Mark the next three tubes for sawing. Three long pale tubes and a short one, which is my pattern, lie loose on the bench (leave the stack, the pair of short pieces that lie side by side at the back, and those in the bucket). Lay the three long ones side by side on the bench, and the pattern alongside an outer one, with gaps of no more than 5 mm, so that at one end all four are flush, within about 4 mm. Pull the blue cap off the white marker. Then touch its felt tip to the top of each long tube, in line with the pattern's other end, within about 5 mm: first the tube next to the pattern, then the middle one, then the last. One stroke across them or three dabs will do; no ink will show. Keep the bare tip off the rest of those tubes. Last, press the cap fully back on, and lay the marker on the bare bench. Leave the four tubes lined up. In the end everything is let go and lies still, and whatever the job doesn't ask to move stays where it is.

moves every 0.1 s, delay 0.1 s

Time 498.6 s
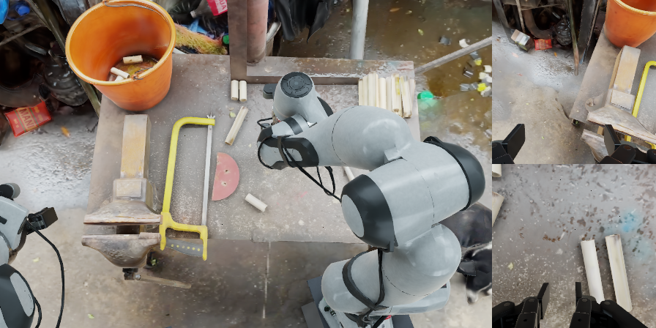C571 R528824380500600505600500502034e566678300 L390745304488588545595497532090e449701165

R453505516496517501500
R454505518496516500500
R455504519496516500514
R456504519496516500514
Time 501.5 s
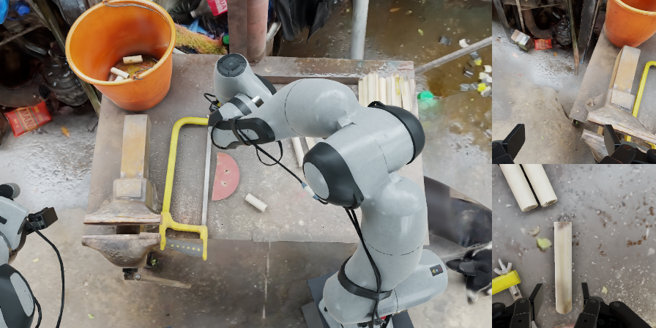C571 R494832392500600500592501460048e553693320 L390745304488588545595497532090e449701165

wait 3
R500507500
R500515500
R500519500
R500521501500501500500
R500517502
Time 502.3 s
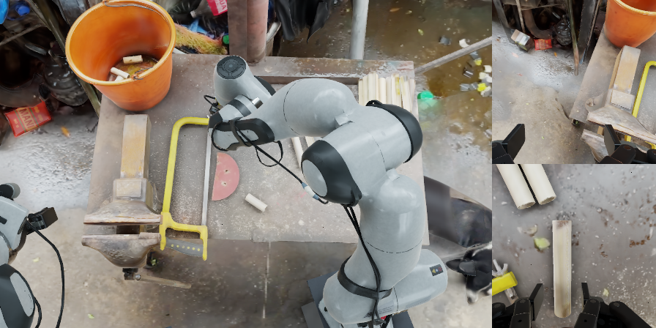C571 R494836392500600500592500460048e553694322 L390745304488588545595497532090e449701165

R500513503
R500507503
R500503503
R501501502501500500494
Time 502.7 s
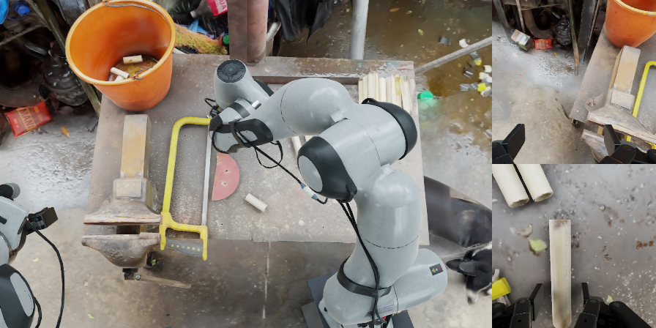C571 R494840392500600499591500460048e552696324 L390745304488588545595497532090e449701165

R501500502501500500494
R501500502501500500489
R501500502500500500494
R501500501500500500489
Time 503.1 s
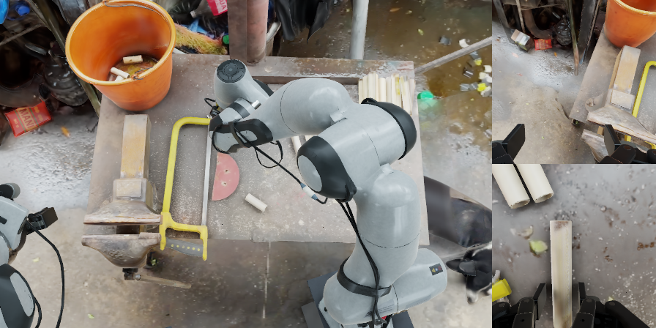C571 R494840392500600500591500460039e552697324 L390745304488588545595497532090e449701165

R501500500500500500494
R500499500500500500489
R500499500500500500494
R500498500500500500470
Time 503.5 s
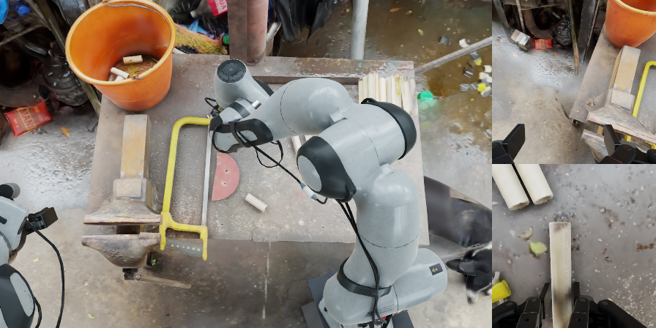C571 R494840392500600500591500459027e551697324 L390745304488588545595497532090e449701165

R500498500500500500475
R500496499500500500476
R500495499500500500477
R500483499500500500477
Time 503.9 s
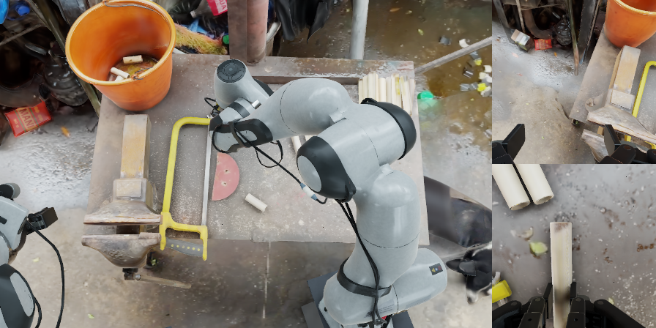C571 R494840392500600500591500460023e552696323 L390745304488588545595497532090e449701165

R500471500500500500477
R501459499
R502450496
R503457492
R503469489
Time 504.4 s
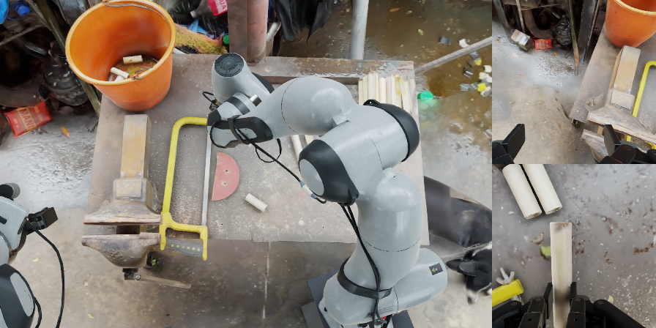C571 R494831395501600502592500460023e552694321 L390745304488588545595497532090e449701165

R503482488497500501490
R503491487497500501490
R503494486496500501490
R503494487497500502490
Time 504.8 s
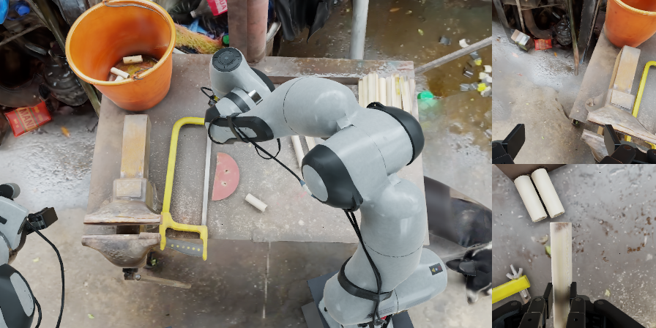C571 R494828395501600502591500459023e553692319 L390745304488588545595497532090e449701165

R503493489497500502490
R504493492
R505493496
R503495498
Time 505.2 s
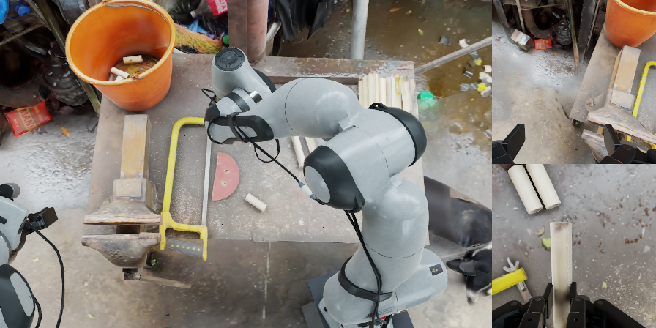C571 R494827392500600499591500459023e554691318 L390745304488588545595497532090e449701165

R501498499
hold
R498502501
R498502501
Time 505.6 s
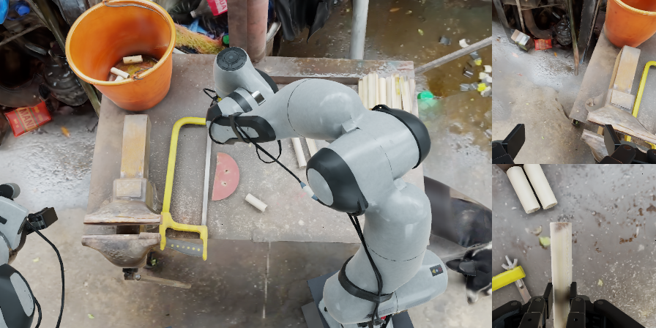C571 R495826392500600499591500459023e554690317 L390745304488588545595497532090e449701165

R498502502
R499502502
R499502502
R499502502
R499502502
R499502502
R512502495500494500490
R525503487500487500490
R532503483500485500490
R539500478501483500490
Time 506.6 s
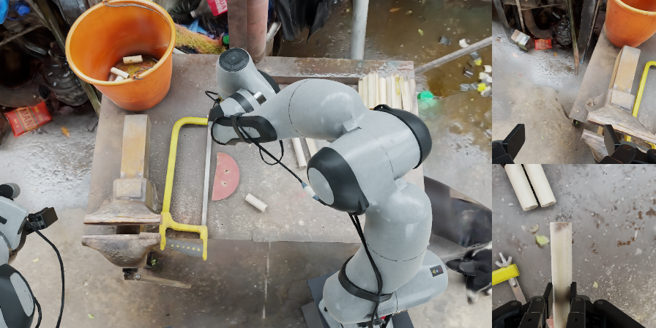C571 R498828391500600498594499466023e555689317 L390745304488588545595497532090e449701165

R542496475502482500490
R539493475502483500490
R541492473502482500490
R542492472502481500490
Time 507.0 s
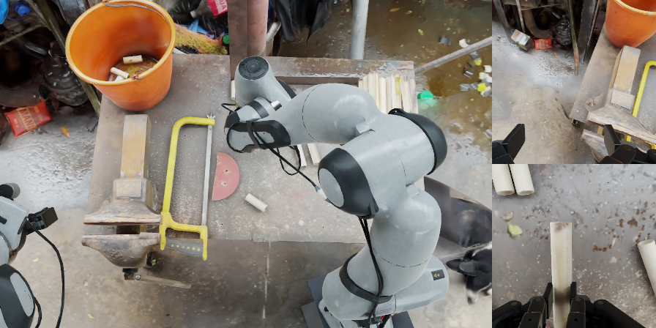C571 R509830386500600497599499484023e560686314 L390745304488588545595497532090e449701165

R538492474502482501490
R540493474502482501490
R541493474503481500490
R538493476503483500490
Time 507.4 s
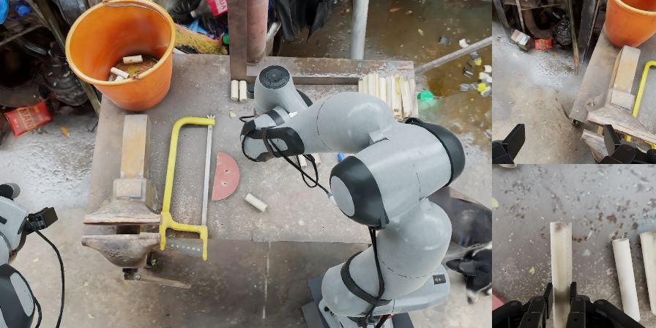C571 R520830379500600497600500503023e564682308 L390745304488588545595497532090e449701165

R534498478503485500490
R528501481503487500490
R521503485503490500490
R513507490502494500490
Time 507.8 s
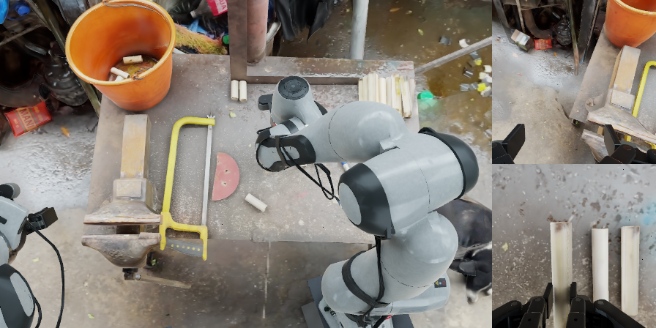C571 R530832374500600497598501519023e566680304 L390745304488588545595497532090e449701165

R507507495502497500490
R503508498502498500490
R502509501503498500490
R502509502
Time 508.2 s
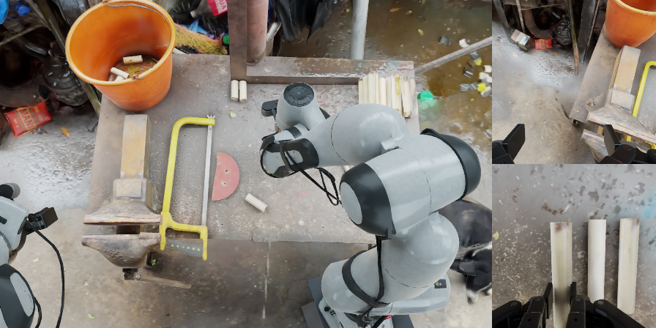C571 R532834371500600497598501522023e567680304 L390745304488588545595497532090e449701165

R502511502
R502512503
R502513503
R501512503
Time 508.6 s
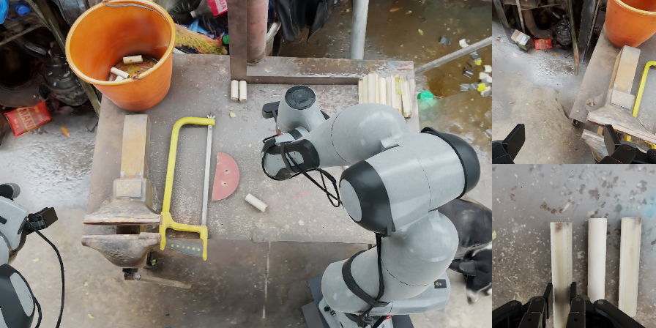C571 R533836371499600498598501522023e567680305 L390745304488588545595497532090e449701165

R500510503
R499507503
R499505504
R499504504
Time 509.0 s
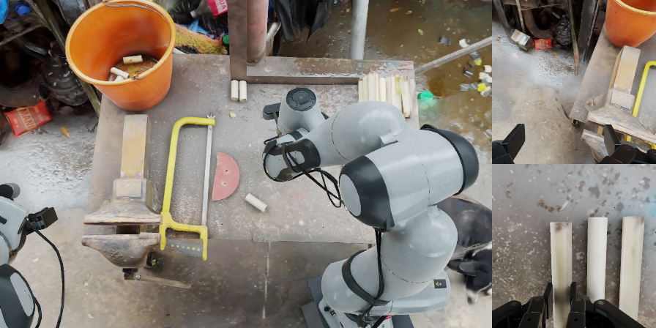C571 R533837371499600498597502522023e567681307 L390745304488588545595497532090e449701165

R499503504
R498503503
R498503501
R498502501
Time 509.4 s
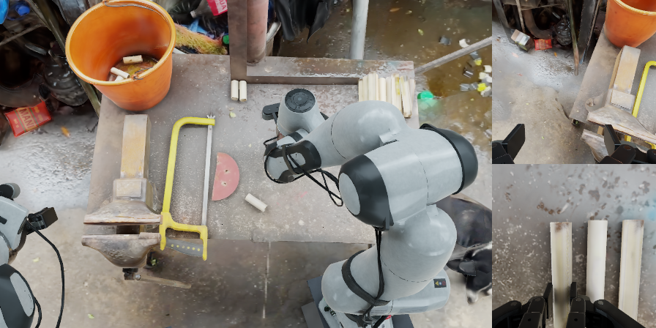C571 R533838371500600500597500524023e567682307 L390745304488588545595497532090e449701165

hold
hold
R501499502
R500499502
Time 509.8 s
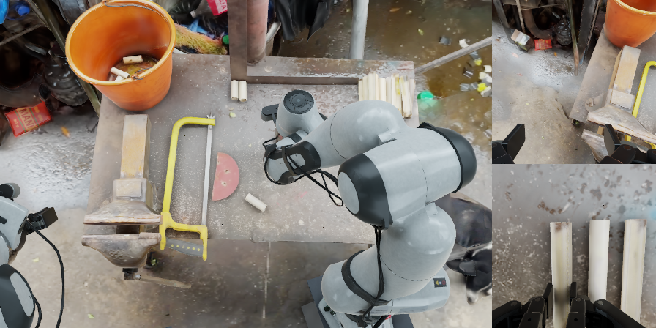C571 R533838371500600500597500523023e566682308 L390745304488588545595497532090e449701165

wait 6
R500501499
R500503499
R500504499
R500505500
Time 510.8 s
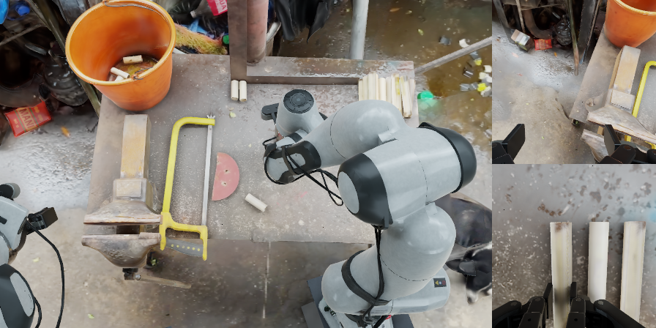C571 R533838372500600500597500523023e566682308 L390745304488588545595497532090e449701165

R500504500
R500503501
R500502501
hold
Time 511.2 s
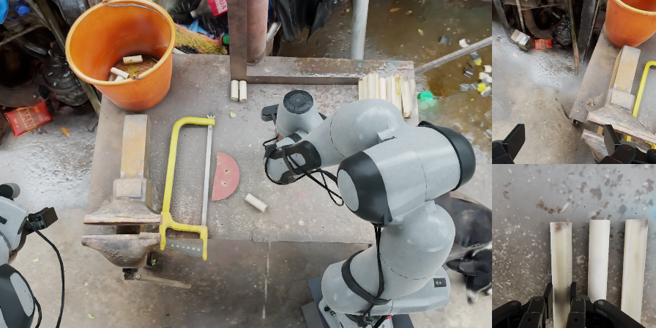C571 R533839371500600499597500523023e566682309 L390745304488588545595497532090e449701165

hold
hold
hold
hold
hold
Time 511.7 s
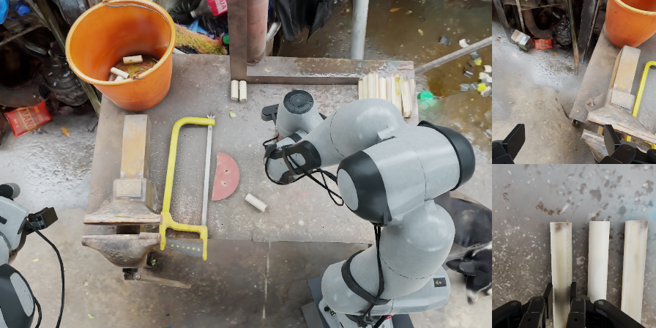C571 R533840372500600500597500523023e566682309 L390745304488588545595497532090e449701165

hold
hold
R500499500500500500514
R500499500500500500512
R500499500500500500512
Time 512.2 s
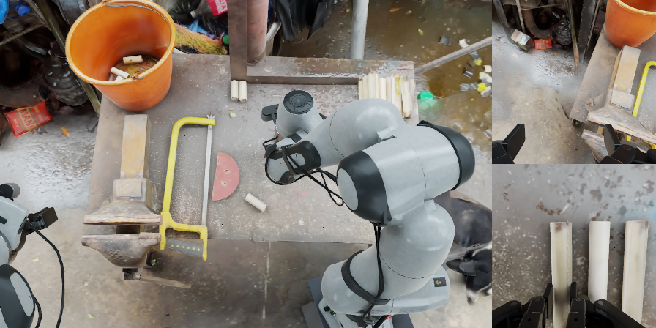C571 R533840372500600500597500523027e566683309 L390745304488588545595497532090e449701165

hold
R500487500
R500476500
R499461497499501499500
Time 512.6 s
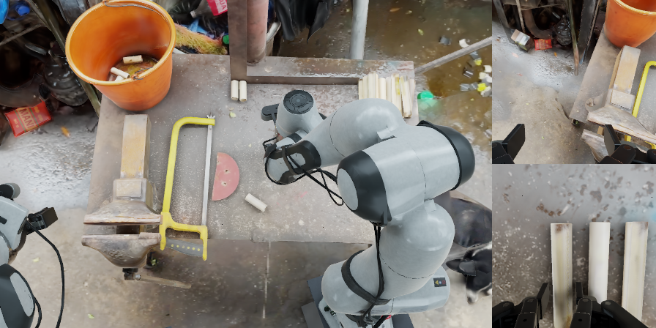C571 R533839372500600500597500523035e566682308 L390745304488588545595497532090e449701165

R499448492499503499500
R493453479499510500500
R489464467500517500500
R485478455500523500500
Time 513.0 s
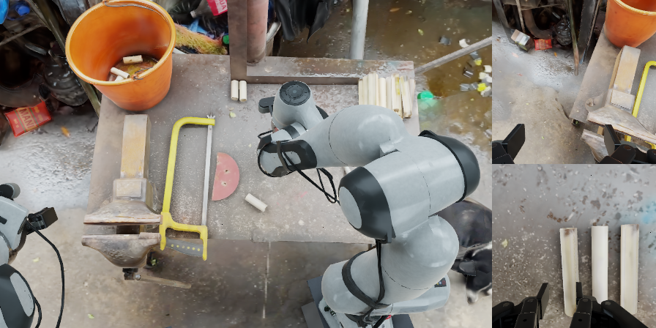C571 R529830372500600500599500517035e566679301 L390745304488588545595497532090e449701165

R483489447499526499500
R481493446499527499540
R480493448500528500540
R481493451501528500540
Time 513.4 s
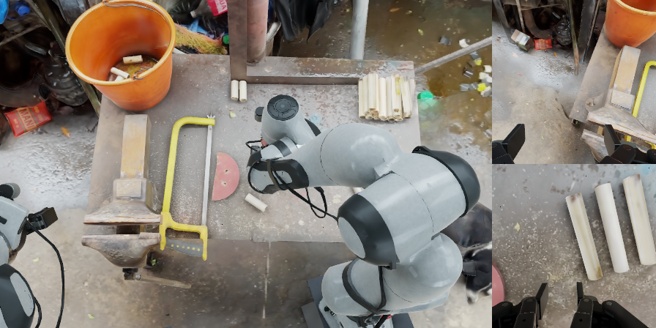C571 R521828359501600499599499489050e563676292 L390745304488588545595497532090e449701165

R482492453501528500538
R483492454501528500525
R485491456502527500512
R492492467502520500500
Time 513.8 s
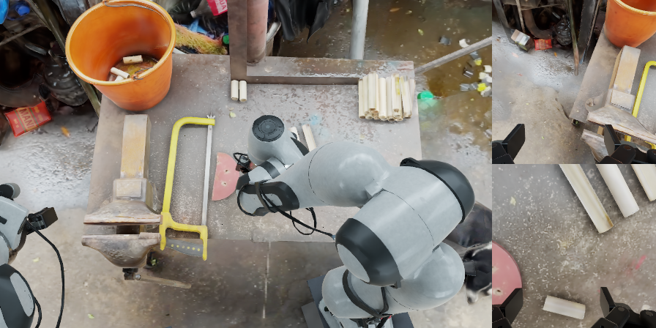C571 R513828346500600498592499461088e561675286 L390745304488588545595497532090e449701165

R495495472502518500500
R498498477502516500500
R498501478502515500500
R501500483501511500500
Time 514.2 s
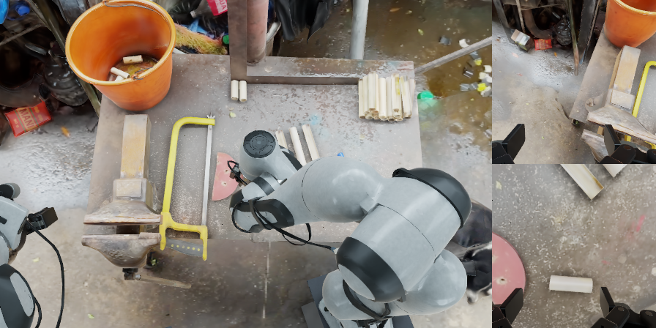C571 R510828340500600498586499449088e560674283 L390745304488588545595497532090e449701165

R503503487501507500500
R505505492501504500500
R505507494
R505510495
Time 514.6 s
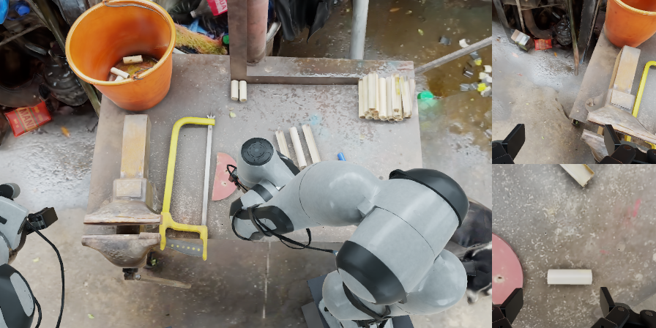C571 R509829337500600499582500443088e560675282 L390745304488588545595497532090e449701165

R505512495
R505512495
R505512496
R506512497
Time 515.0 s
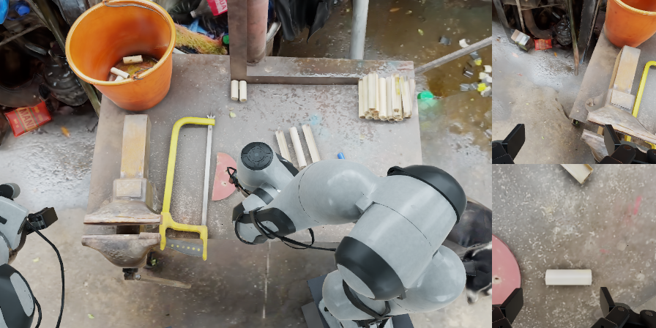C571 R509831336500600500582500442088e560675284 L390745304488588545595497532090e449701165

R506509498
R506507499
R506505499
R506503499
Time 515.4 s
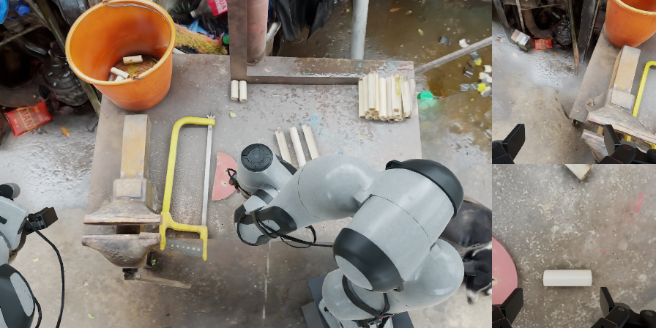C571 R509833336500600500582500442088e559675287 L390745304488588545595497532090e449701165

R506503500
R506503500
R505503499
R504502498
R502502498
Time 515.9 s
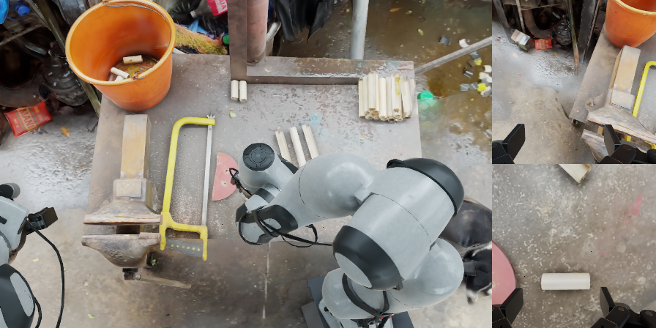C571 R510833336500600500581500442088e559675287 L390745304488588545595497532090e449701165

R500500498
hold
hold
hold
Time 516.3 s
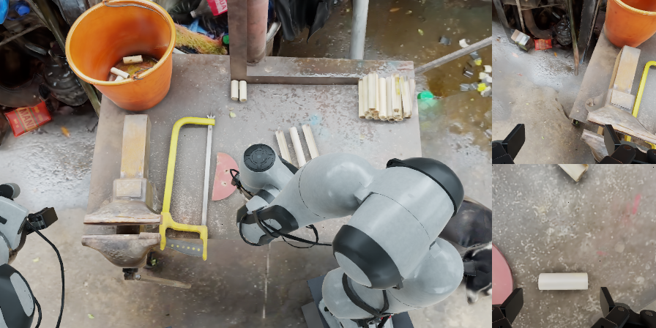C571 R510834336500600499581500442088e559676288 L390745304488588545595497532090e449701165

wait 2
R500507501
R501515500
R501519500
R501522498
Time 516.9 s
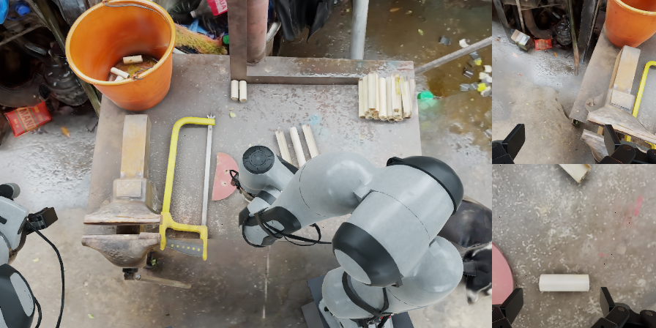C571 R510835336501600501582500443088e559676289 L390745304488588545595497532090e449701165

R500520498
R498516499
R496511499
R495506501
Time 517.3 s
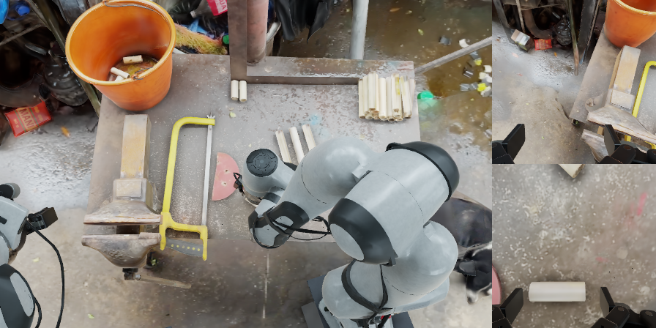C571 R512840335500600500582500442088e559678296 L390745304488588545595497532090e449701165

R494503502500500500495
R495501503500500500495
R495501503500500499490
R496501503500500499494
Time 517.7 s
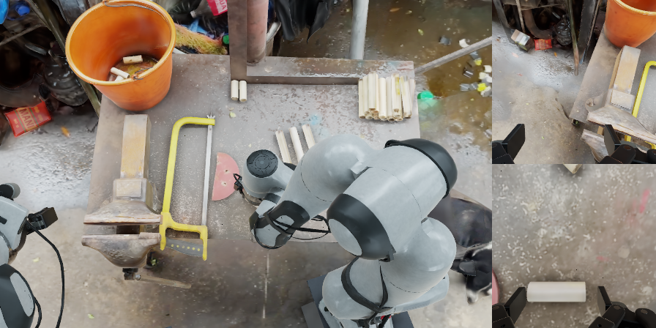C571 R511841335499600500582500443083e559679298 L390745304488588545595497532090e449701165

R496501502500500499489
R498500501500500499494
R500499500499500499489
R502498500499500499494
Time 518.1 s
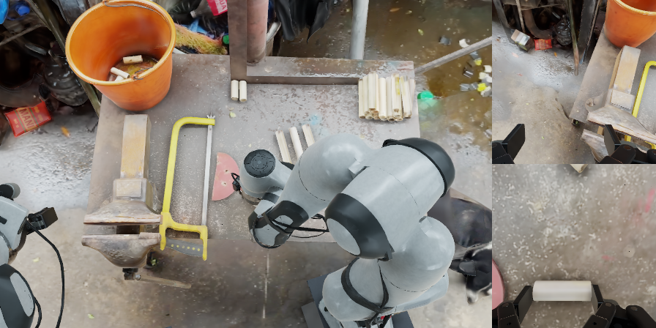C571 R510841336499600500582501443071e558679298 L390745304488588545595497532090e449701165

R502496500499501499460
R502495499500501500460
R502493499500501500460
R502490499500501500460
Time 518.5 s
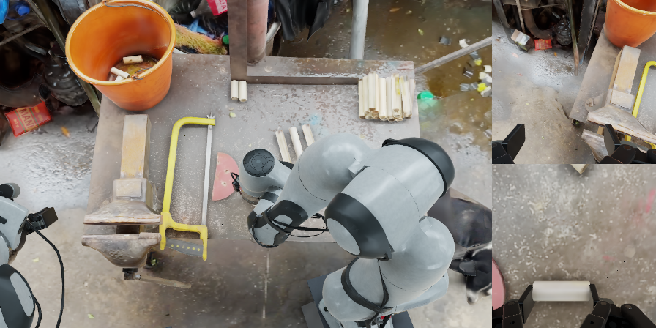C571 R510841336500600500582500443064e558679298 L390745304488588545595497532090e449701165

R503479499500500500460
R505468501500500499460
R508457503
R511450505503499498490
